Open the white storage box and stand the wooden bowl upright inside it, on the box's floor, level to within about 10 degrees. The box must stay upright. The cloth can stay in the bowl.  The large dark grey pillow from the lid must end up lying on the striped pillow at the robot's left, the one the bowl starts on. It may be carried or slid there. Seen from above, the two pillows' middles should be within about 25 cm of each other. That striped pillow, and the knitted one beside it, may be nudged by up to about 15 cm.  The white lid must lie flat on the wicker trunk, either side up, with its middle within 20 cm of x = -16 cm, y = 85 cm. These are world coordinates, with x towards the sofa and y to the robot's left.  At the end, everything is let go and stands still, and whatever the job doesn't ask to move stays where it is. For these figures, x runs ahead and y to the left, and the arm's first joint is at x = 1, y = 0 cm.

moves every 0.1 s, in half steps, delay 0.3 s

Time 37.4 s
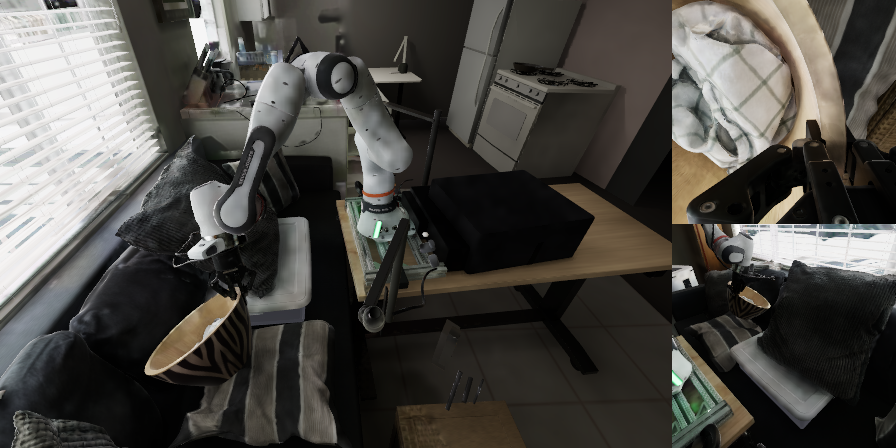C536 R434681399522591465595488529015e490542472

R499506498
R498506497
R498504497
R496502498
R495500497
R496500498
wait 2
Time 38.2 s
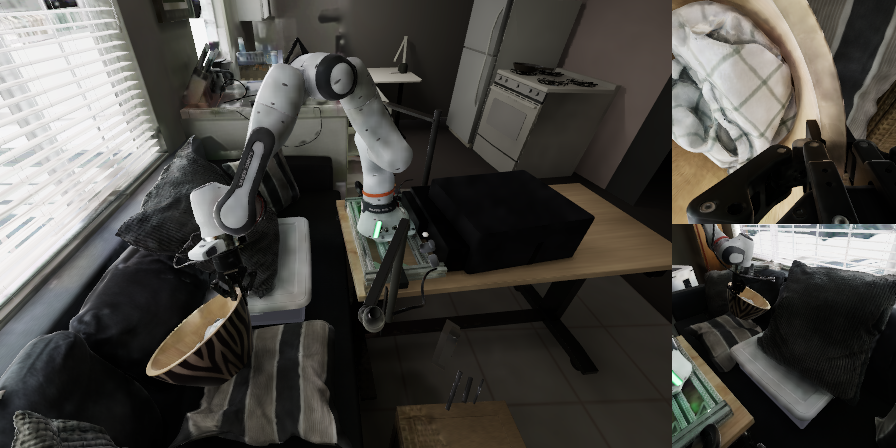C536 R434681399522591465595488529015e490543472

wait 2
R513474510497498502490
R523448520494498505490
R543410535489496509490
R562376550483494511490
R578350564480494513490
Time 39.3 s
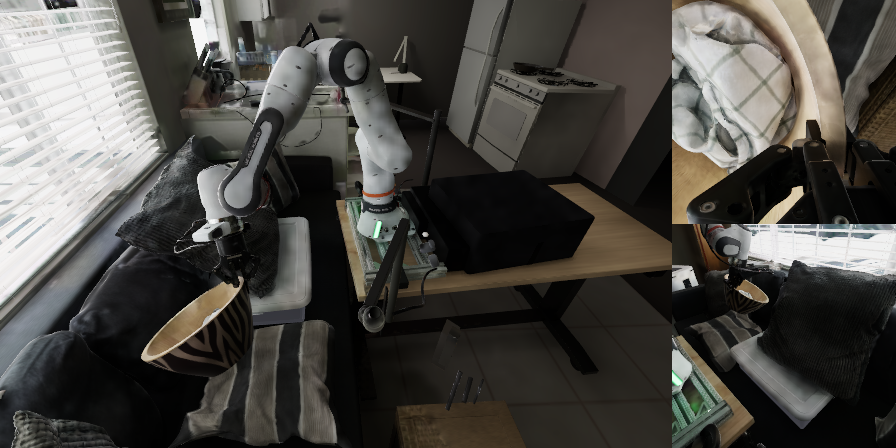C536 R437668402519589459595494531015e500534478

R585362586484500512490
R565394571489500511490
R566396578491504512490
R564402592496512508490
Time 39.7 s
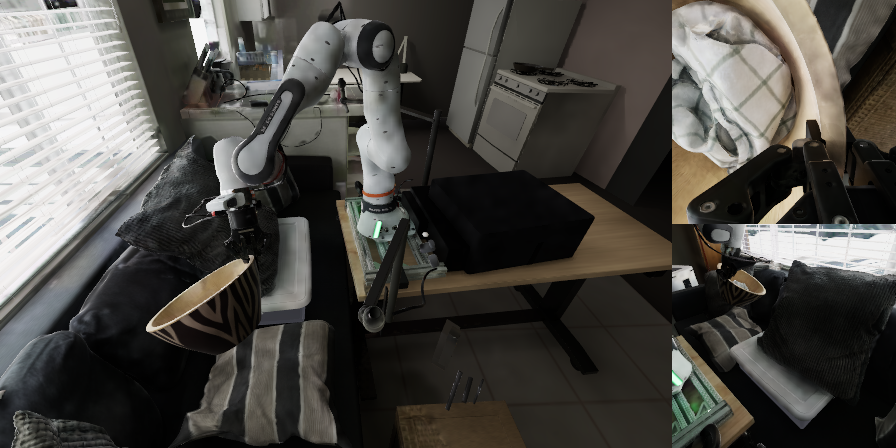C536 R447649410516587453594500533015e520524487

R568400610499520506490
R558412620505528503490
R550428623512532503490
R544446615516532500490
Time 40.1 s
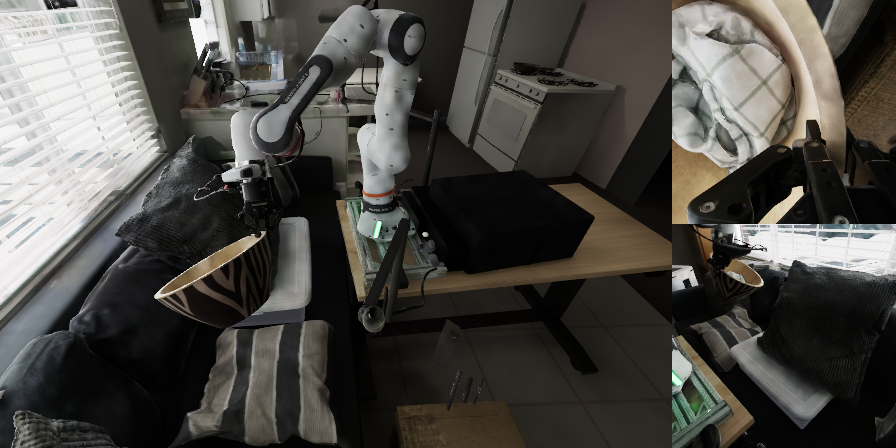C536 R453637418512587452595504531015e538521494

R537466613519536498490
R530478613522540496490
R520486591519534498490
R516490592520536497490
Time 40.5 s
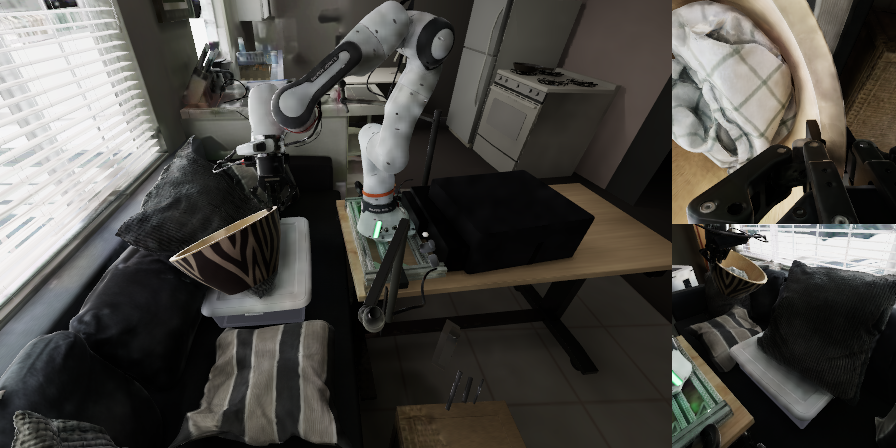C536 R459627433507589455598501519015e558523499

R514492596525538496490
R510494578520532497490
R511494585523534497490
R510494591525536496490
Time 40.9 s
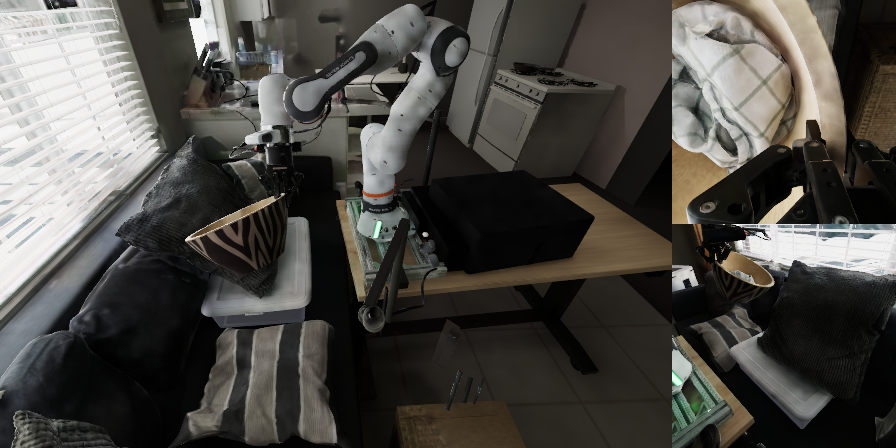C536 R463626447504594465600496500015e570527499

R509494577520530497490
R508494585523534497490
R510494591525538496490
R508494578522532498490
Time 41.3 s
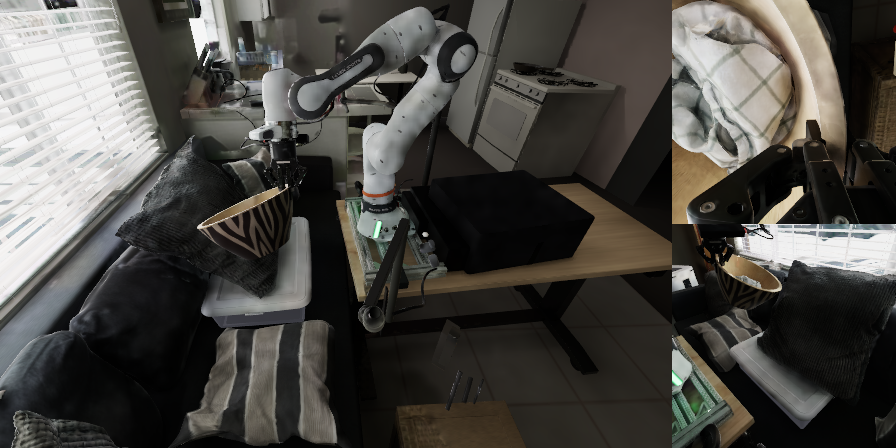C536 R464626457504596473599493487015e575529497

R508496585523534497490
R509498592526536497490
R509498579522530498490
R506504586523534497490
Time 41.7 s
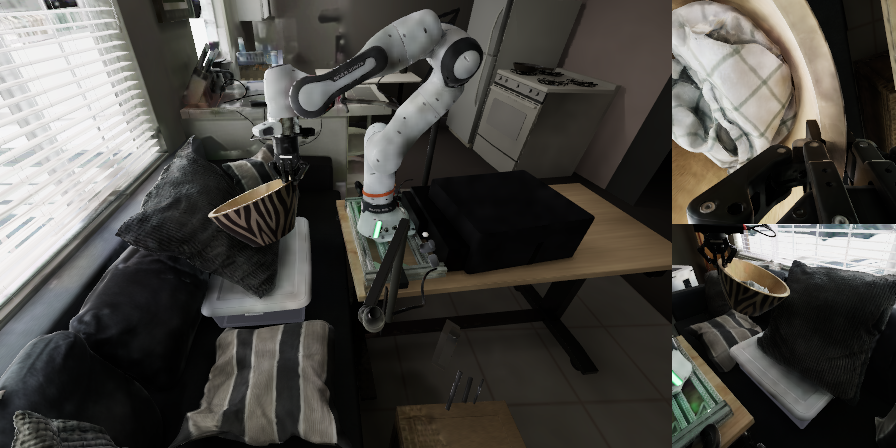C536 R466625467504598482595491471015e579531493

R506508592523536497490e510518439
R505508585522534498490e506516442
R503514592522536498490
R502518597523538497490
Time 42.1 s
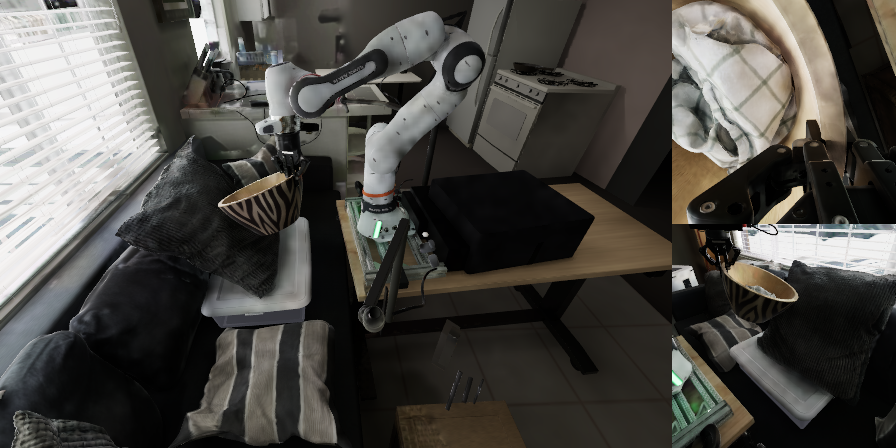C536 R467626479506600492589491455015e580532488

R503518589522534498490
R499524592522536498490
R494530596523536500490
R490532591521534501490
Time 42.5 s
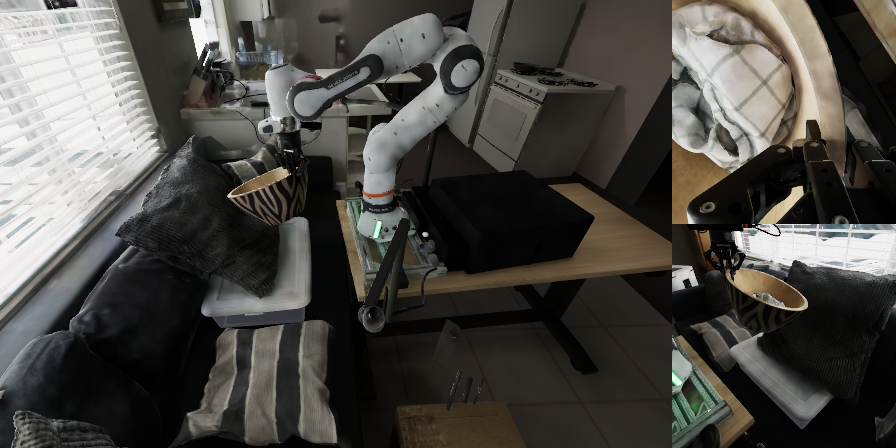C536 R467629491508600499580493440015e578532482

R487540597521536501490
R485544598520536502490
R484546596520536502490
R482550598518536504490
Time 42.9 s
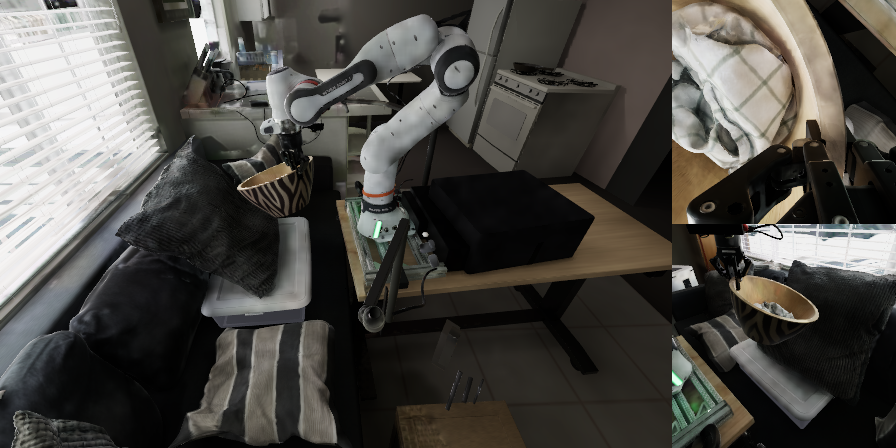C536 R467632501509599505571497429015e575532478

R482552598517536502490
R484556599517536502490
R487542574514528502490
R487546574514526502490
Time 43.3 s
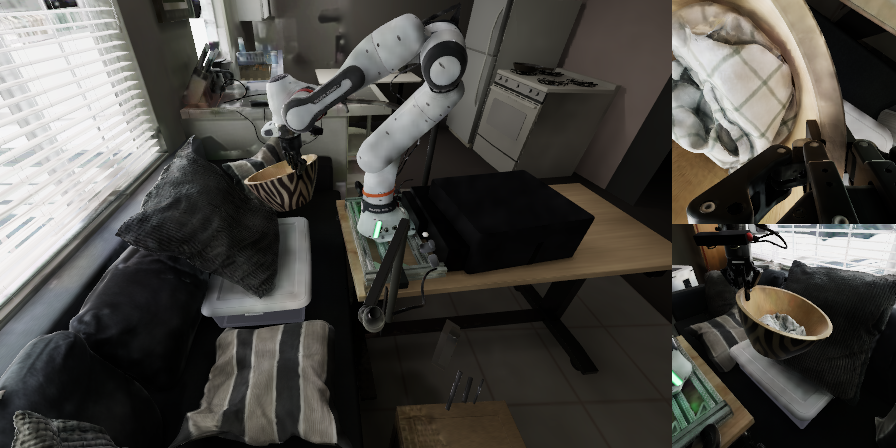C536 R466638513510599510557503418015e567529476

R485548575514528502490
R481552586515532503490
R485544572512526503490
R484546574511526504490
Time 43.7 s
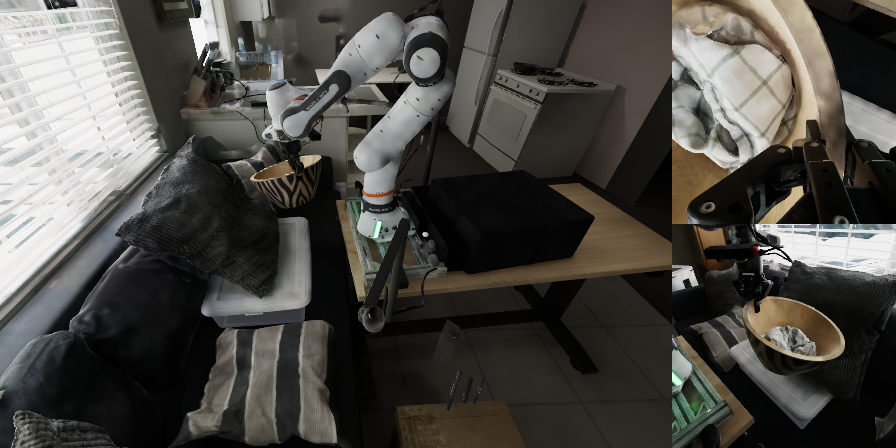C536 R464645524511599513545507411015e557526477

R481548576511528504490
R477552584514530505490
R482542568510524503490
R480546569510526503490
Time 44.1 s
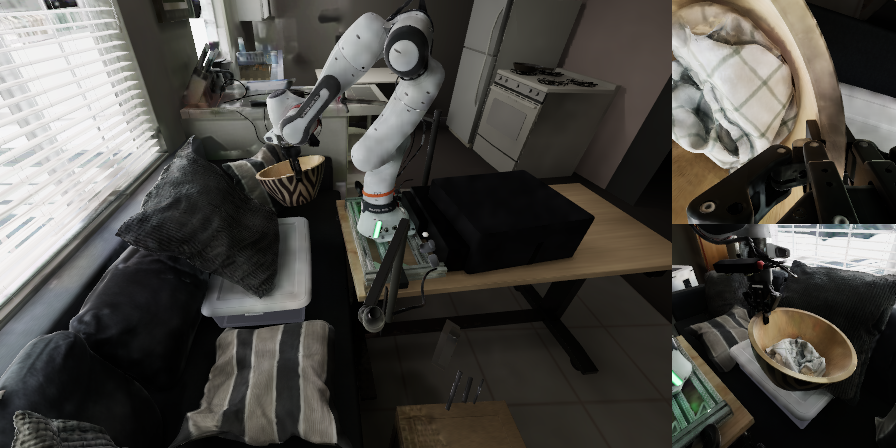C536 R463652535511598517531513406015e545523481

R479548570508528504490
R476552580511530504490
R481544563508524504490
R479548564506526505490
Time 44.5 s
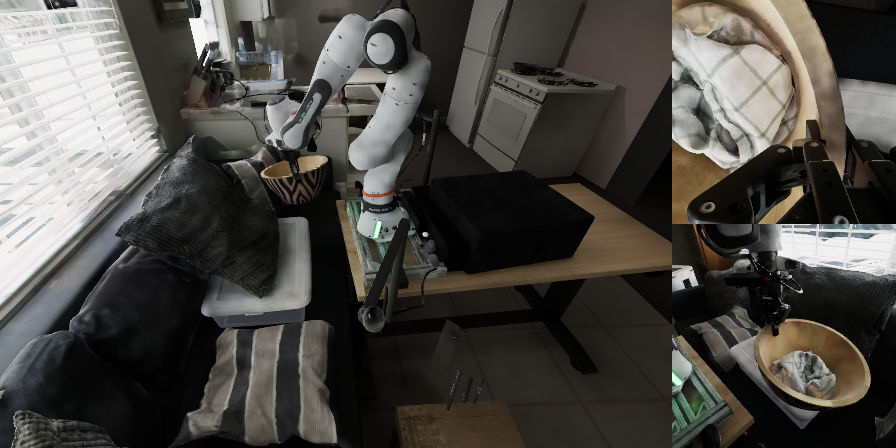C536 R461658544512597520519517403015e535521487

R478550566506528505490
R475554575509532505490
R480544559506524505490
R478548560505526506490
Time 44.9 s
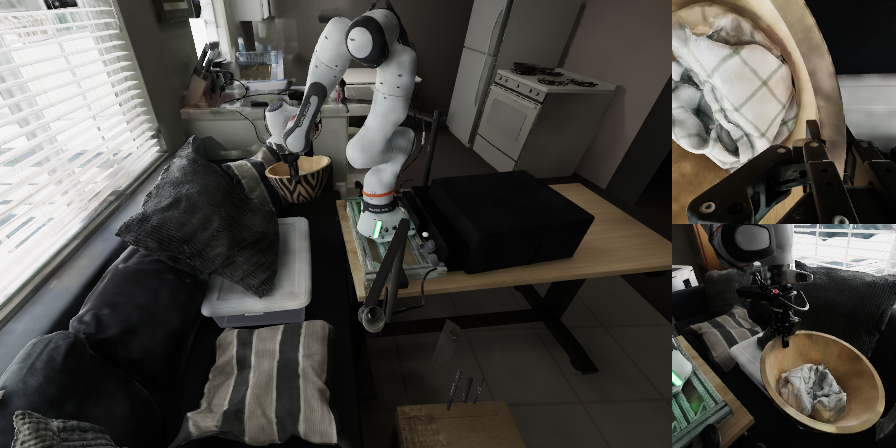C536 R460664554514596523506522403015e526522499

R476552564505528506490
R477554574508530507490
R481544560505524503490
R485548562505526503490
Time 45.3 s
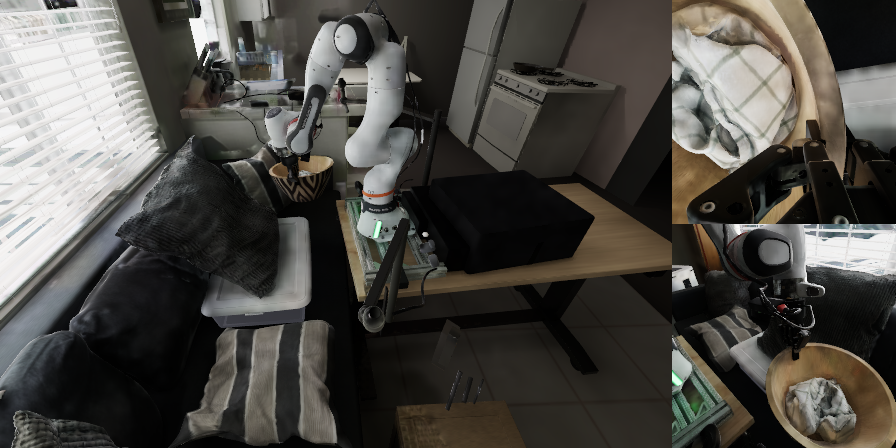C536 R457672565515596525491527404015e519524515

R485550565507528502490
R485552575511530501490
R490542559509524498490
R488544560509524498490
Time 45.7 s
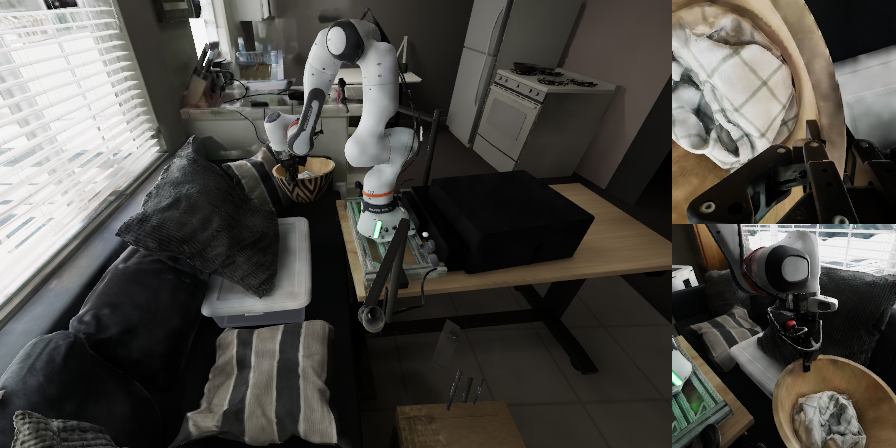C536 R455679574515596525477528407015e515529528

R487546561509526498490
R484550571512530499490
R489540557509522498490
R489548557509522498490
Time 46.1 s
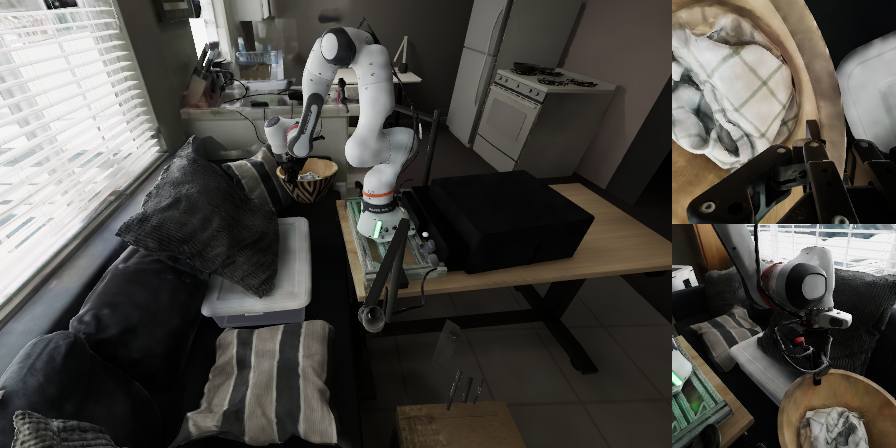C536 R453686584517595526465531412015e511535537

R492554557510522497490
R491562563510526497490
R493550549509520495490
R493558546508518497490e458554530
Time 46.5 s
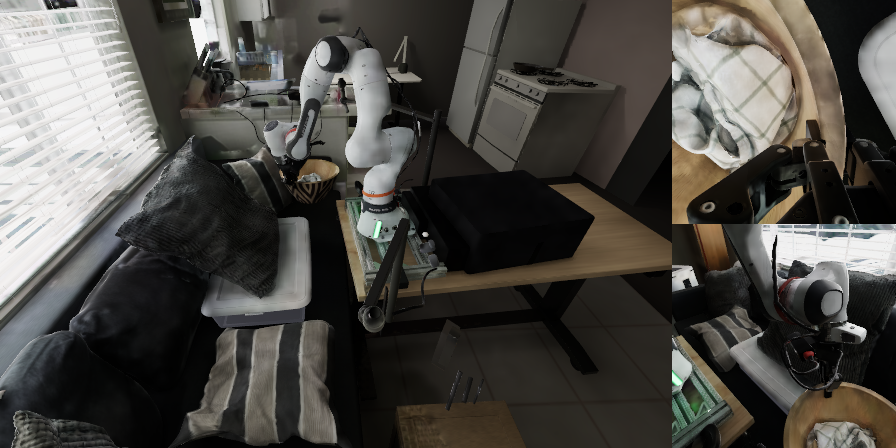C536 R451691593518595527454532417015e508541544

R494564545506516495490
R495574549508516497490
R496560536505512496490
R496570534505510496490
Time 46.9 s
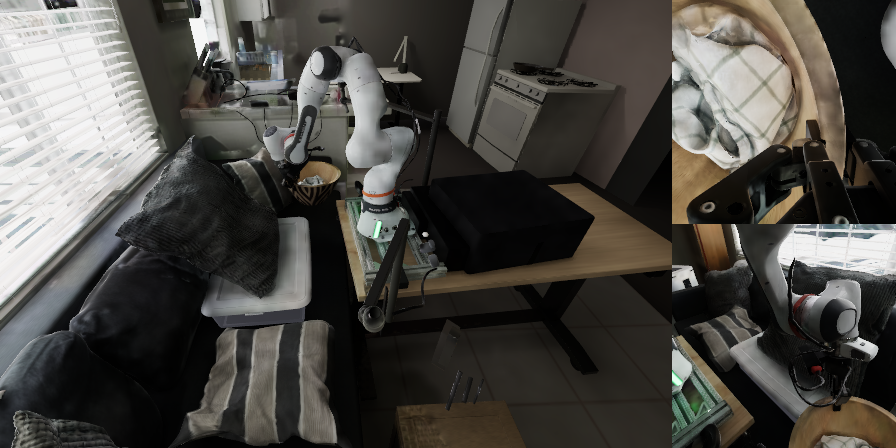C536 R450700601521594528445534424015e503549550

R497578532505510496490
R499588534505510496490
R498572524502506496490
R498578524502506496490
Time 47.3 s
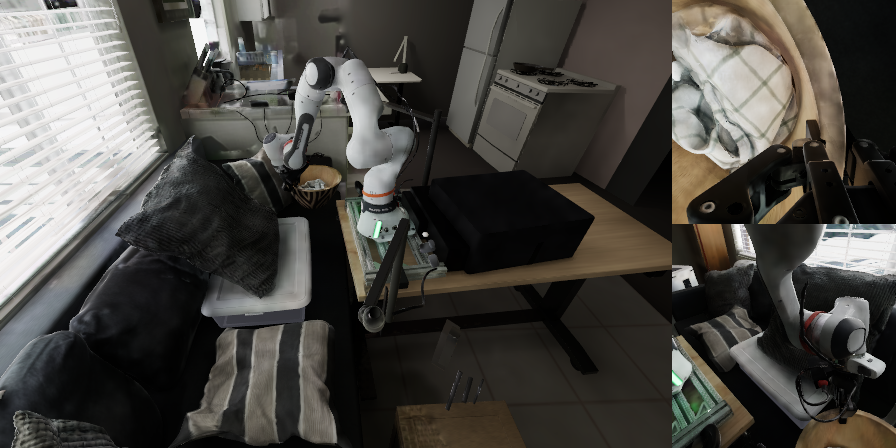C536 R449710608523593528440536429015e498559555

R497580525503504498490e465572514
R498582527503504498490e463574511
R499566518
R497562510500504497490
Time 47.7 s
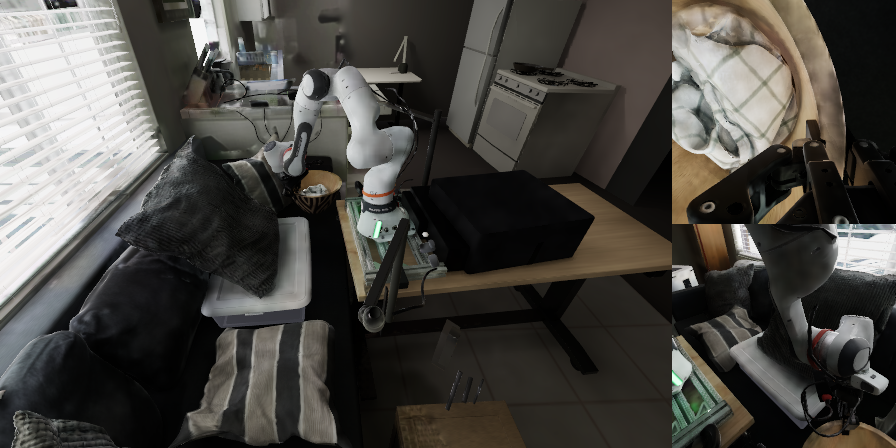C536 R449720612525593527438537431015e495567558

R500554503
R501548502
R504540499
R505536496
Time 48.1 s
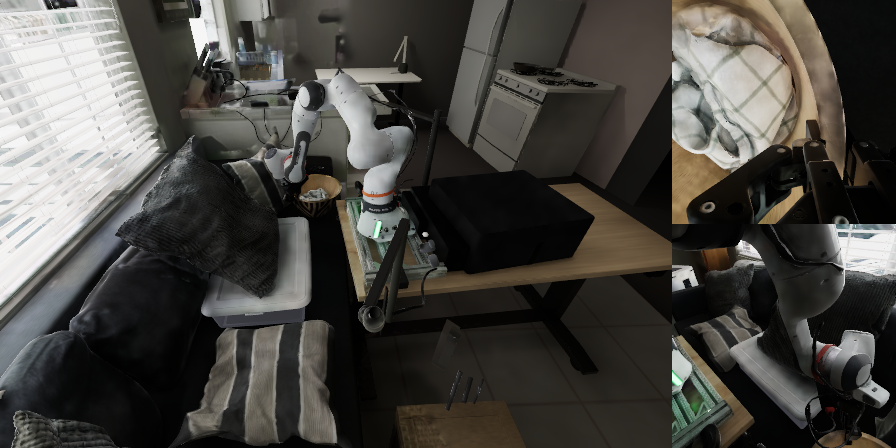C536 R448729615525593528437538432015e491576560

R505532494
R505528491
R507528489
R507526489
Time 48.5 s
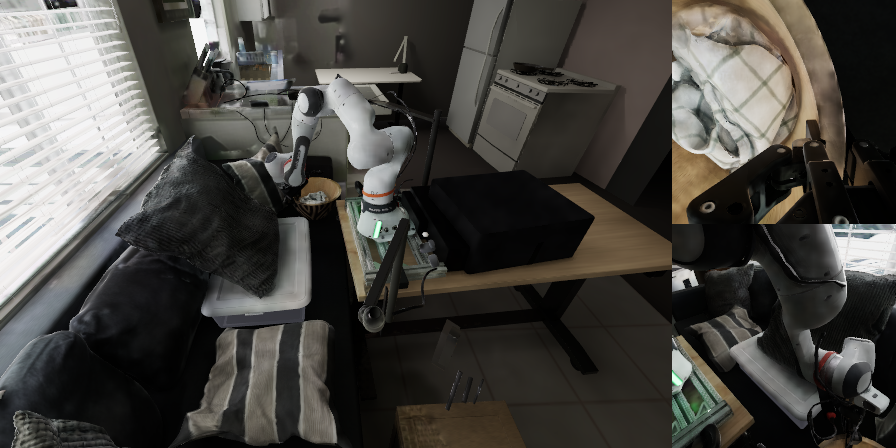C536 R448735617525593528437538432015e490581561

R509526488
R509522488
R509516488
R510512490
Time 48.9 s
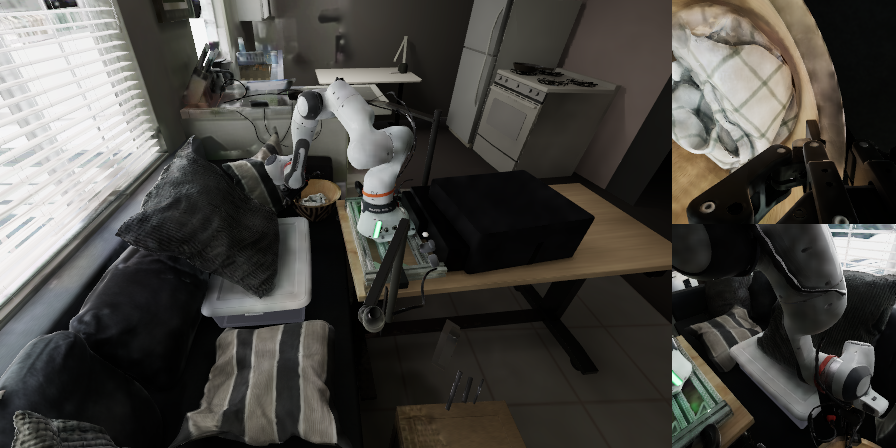C536 R447738617525593528437538432015e489584562

R510510490
R510510490
R509508488
R510508490
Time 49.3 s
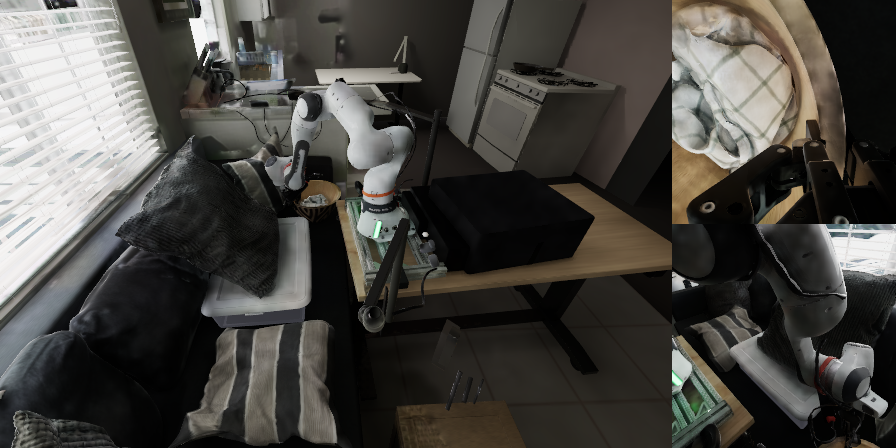C536 R447739617525593528437538433015e489585562

R510508490
R510508490
R510508490
R510508490
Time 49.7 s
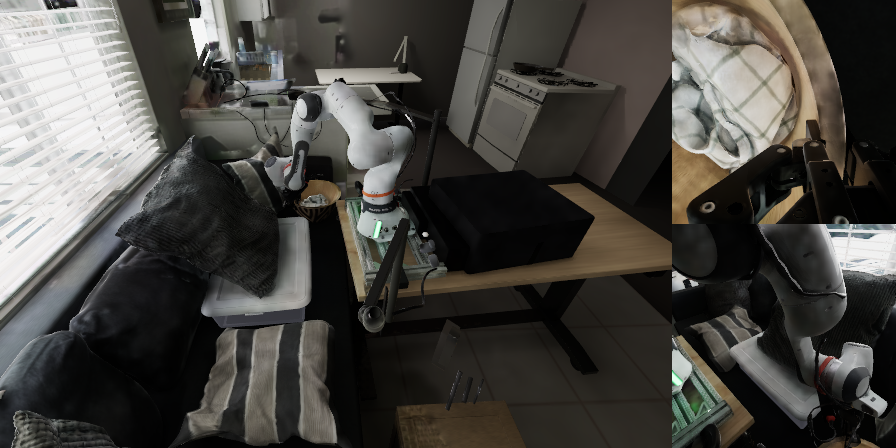C536 R447739617526592529437539433015e488586561

R510508490
R510508490
R510508490
R510508490
R510508490
R510508490499502498536
R508508491499502498536
R508508491499502498536
R498502494498500501527
